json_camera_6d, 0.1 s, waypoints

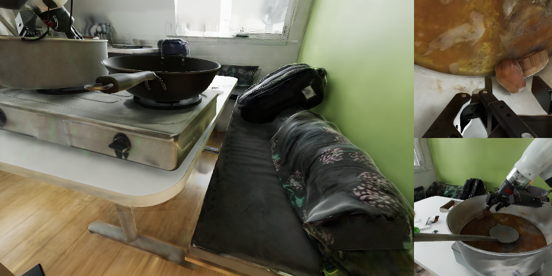R -439 -315 640, 18 43 89, -58 -68 44, 54. Camera 287, 5 -87 -50
{"arm": {"position": [-0.439, -0.315, 0.640], "rotation": [-0.795, 0.593, -0.125, -0.579, -0.683, 0.444], "gripper": 0.054}}

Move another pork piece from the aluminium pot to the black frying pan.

{"arm": {"position": [-0.438, -0.309, 0.662], "rotation": [-0.791, 0.598, -0.131, -0.579, -0.661, 0.476], "gripper": 0.053}}
